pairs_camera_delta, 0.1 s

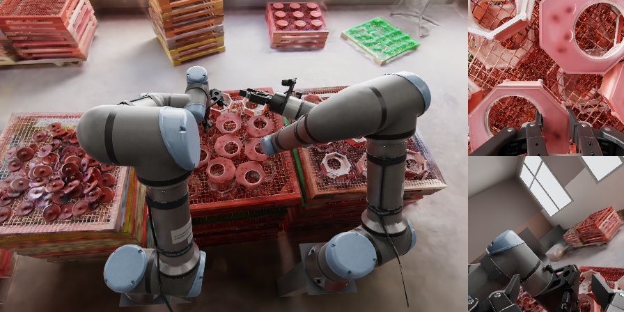R 35 -241 946, -90 -37 22, 34 -28 90, 87. L -136 -127 1140, -3 48 87, 63 69 -36, 35. Camera 954, 0 -53 -85

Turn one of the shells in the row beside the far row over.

R: grip=+1 | L: position x=+4 y=-48 z=-81 rotation rx=-0.8 ry=+1.6 rz=-1.0 grip=-35
